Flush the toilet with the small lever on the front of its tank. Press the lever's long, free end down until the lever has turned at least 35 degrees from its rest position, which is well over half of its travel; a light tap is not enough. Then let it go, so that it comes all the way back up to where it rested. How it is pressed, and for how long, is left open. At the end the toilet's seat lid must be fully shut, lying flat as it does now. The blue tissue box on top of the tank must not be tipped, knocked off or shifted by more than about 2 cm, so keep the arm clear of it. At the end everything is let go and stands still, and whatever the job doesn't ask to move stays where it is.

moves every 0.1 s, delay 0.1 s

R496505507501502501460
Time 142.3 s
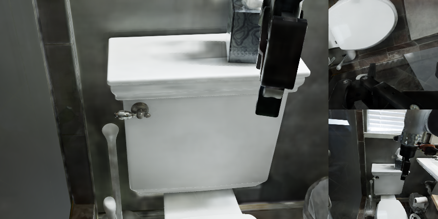C535 R522563344496600498481497402085e633460310

R491510514502504503460
R482519527505508506460
R476527539507511508460
R472536551509514510460
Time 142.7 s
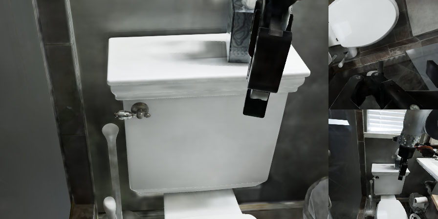C535 R519565348492600500477498403058e630460311

R468541558511516511460
R466544562511517511460
R465544562511517512465
R464544561511517512475
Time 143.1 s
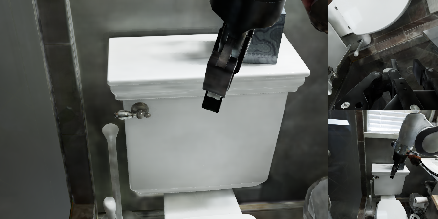C535 R510576363482598511463504407021e619461314

R462543562511517512484
R460543563511517512493
R458542564511517513500
R457543565511517513500
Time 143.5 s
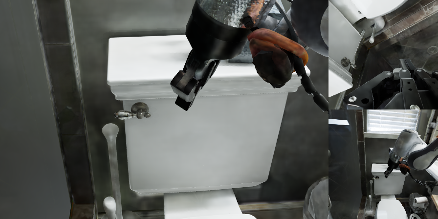C535 R502589380474593526447508416000e603465321

R456544564511517513500
R454545562511516513500
R452545561512516513500
R451545562513515513500
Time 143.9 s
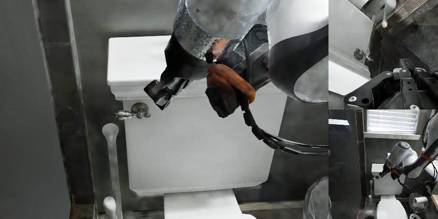C535 R494602398468586540431508428000e584476325

R451545563513515513500
R451545564514515513500
R451546564514515514500
R454544561514513513500
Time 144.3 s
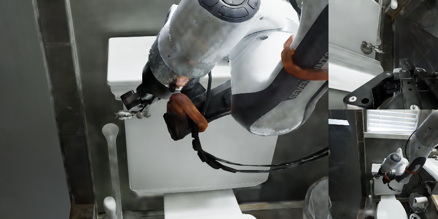C535 R485614414468578554419506442000e563496321

R456542556513512513500
R461535548512510511500
R465529541510508510500
R470520531508505508500
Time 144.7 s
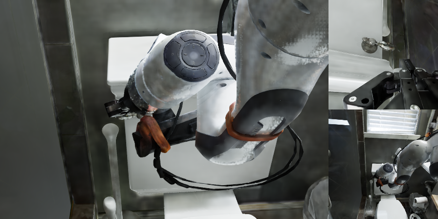C535 R477627429469569566411503455000e551520319

R476513524507504507500
R482506517505503505500
R488501512503502503500
R491498507
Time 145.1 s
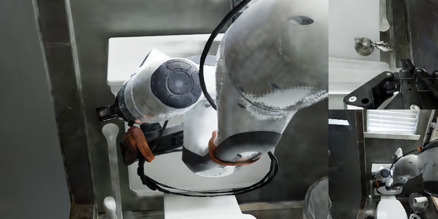C535 R472632435468563570409501458000e548533320

R493496505
R495495505
R497496506
R498498505
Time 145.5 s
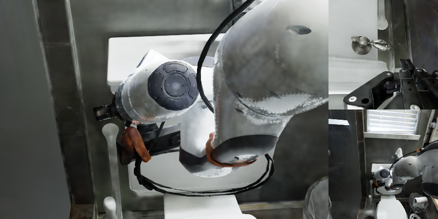C535 R471632436467562571409500458000e548535320

R498500503
R499501502
hold
hold
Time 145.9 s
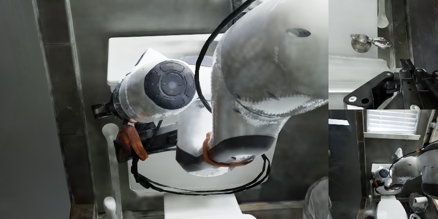C535 R470632437468562572409500459000e548535320

hold
hold
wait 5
R502505513
R505511526
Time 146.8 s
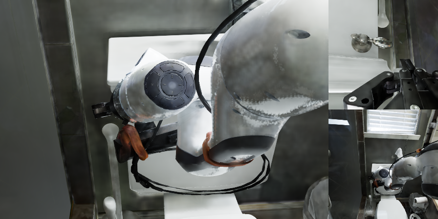C535 R470632437468562572409500459000e548536322

R505513529
R501522533
R495526531
R491525524500497499500
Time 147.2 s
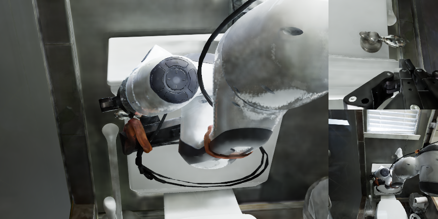C535 R473635446469561572408499461000e549539327

R491527518500497499500
R491526512500497499500
R492521507500497499500
R493519503
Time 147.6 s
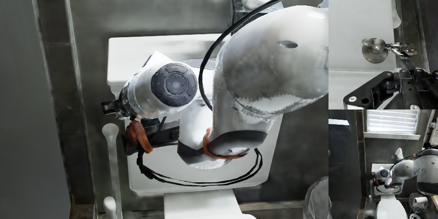C535 R472641452468562572408499460000e551546334

R495517501
R497517500
R498516499
R498515499
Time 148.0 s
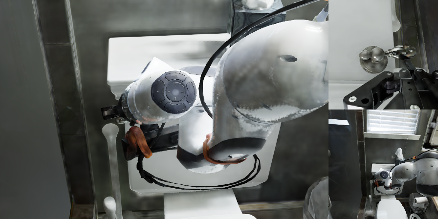C535 R472645453467561572409499459000e552550336

R498515499
R499514499
R499513499
R499511499
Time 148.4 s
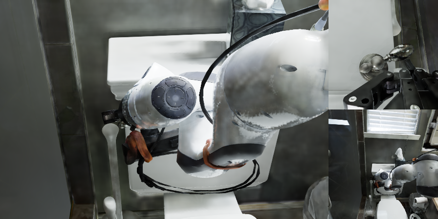C535 R472648453467562572409499459000e553553337

R499508499
R499506499
R499505499
R500504499
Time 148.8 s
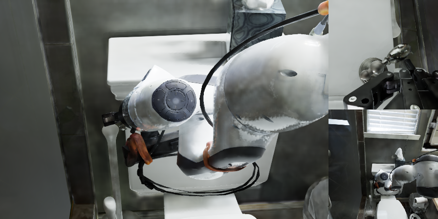C535 R471649453467562571409499459000e553554338

R500504499
R500504499
R500503499
R500502499
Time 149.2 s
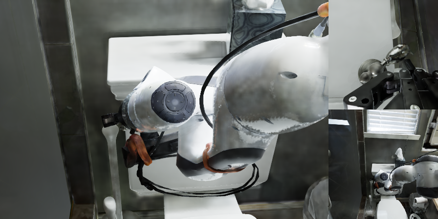C535 R471650453467562571409499459000e554555338

hold
hold
hold
hold
hold
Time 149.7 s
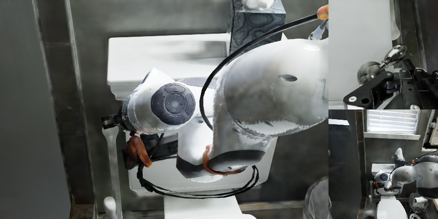C535 R471651453467562571409499458000e554555338

hold
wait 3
R500494501
R499489500
R499481499
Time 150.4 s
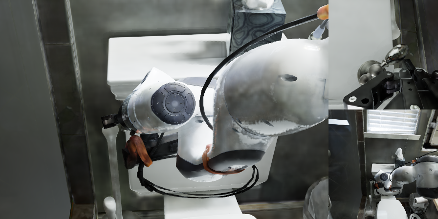C535 R471650453467562572409500458000e554555338

R498473497
R501466489
R504462480
R510459463498501499514
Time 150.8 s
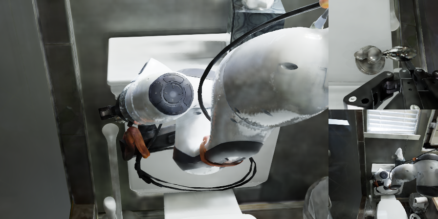C535 R470644454467560572409500458000e553551336

R515457449498500499508
R521450440498500499540
R528447434498501499531
R534449431497501499540
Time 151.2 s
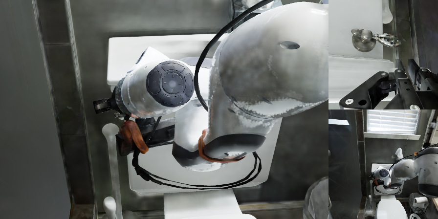C535 R470633444467560573409501458016e549540325

R537451431497501500540
R537459438496501500540
R535466446496501500540
R529475458496501500538
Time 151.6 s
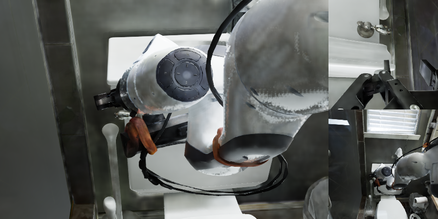C535 R475619428468560573409502458052e548526308

R524481468497500500529
R517488478497499501520
R513493485497499501512
R509496489497499501500
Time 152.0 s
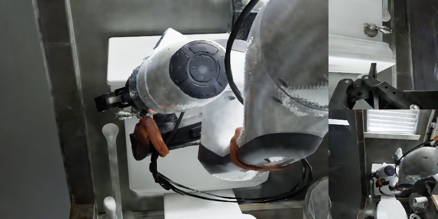C535 R480614421469561573409502459084e550519300

R506497490
R504497490498499502500
R503497490498499502500
R503497491
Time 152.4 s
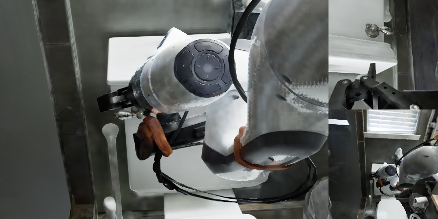C535 R481614421469561573409502459085e551518300

R503498492
R501499494
R500500497
hold
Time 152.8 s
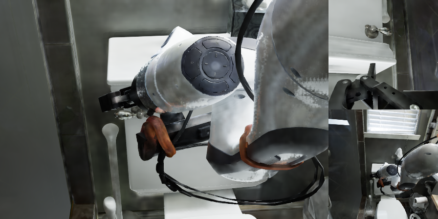C535 R482613419468561572409500459085e551516299

R499502501
R499502502
R499502502
R499501502
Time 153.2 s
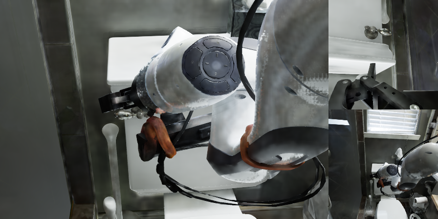C535 R482613418468562572409500459085e552515299

R499501502
R499501503
R499501502
R499501502
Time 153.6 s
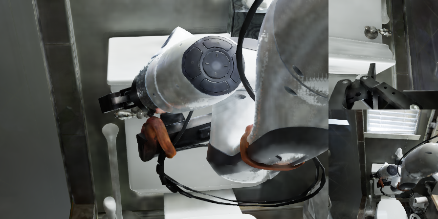C535 R482613418468562572409500459085e552515299

R499501502
R499501502
R498501502
R498500501
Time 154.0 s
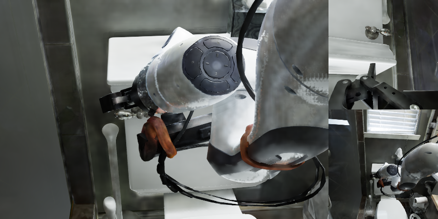C535 R482613418468562572409500459085e551515299

R498500501
R498500501
hold
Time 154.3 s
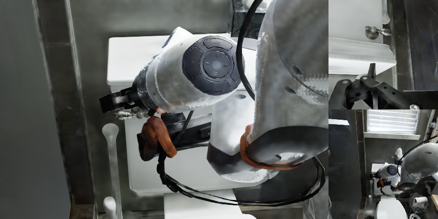C535 R482613418468562572409500459085e551515299

hold
hold
hold
hold
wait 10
done
